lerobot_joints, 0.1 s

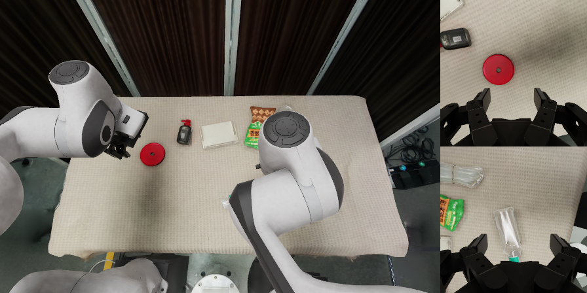R joints 10 -36 16 -163 0 127 53, 302 -145 226, 3 -17 -99, -97 -26 1, 85. L joints 0 -19 7 -154 4 136 63, 391 291 203, 0 1 -100, -97 26 0, 60. Camera 113 -7 876, 39 4 -92, 7 -100 -1
{"right_j1.pos": 9.8, "right_j2.pos": -36.1, "right_j3.pos": 16.2, "right_j4.pos": -163.3, "right_j5.pos": 0.0, "right_j6.pos": 126.6, "right_j7.pos": 52.7, "right_grip.pos": 100, "left_j1.pos": -0.4, "left_j2.pos": -18.7, "left_j3.pos": 6.7, "left_j4.pos": -154.3, "left_j5.pos": 3.8, "left_j6.pos": 135.8, "left_j7.pos": 63.1, "left_grip.pos": 71}

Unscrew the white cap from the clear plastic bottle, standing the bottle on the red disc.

{"right_j1.pos": 11.8, "right_j2.pos": -27.5, "right_j3.pos": 26.3, "right_j4.pos": -163.4, "right_j5.pos": -3.1, "right_j6.pos": 134.9, "right_j7.pos": 60.7, "right_grip.pos": 100, "left_j1.pos": -1.3, "left_j2.pos": -4.7, "left_j3.pos": 10.0, "left_j4.pos": -149.8, "left_j5.pos": 2.2, "left_j6.pos": 145.4, "left_j7.pos": 74.3, "left_grip.pos": 71}
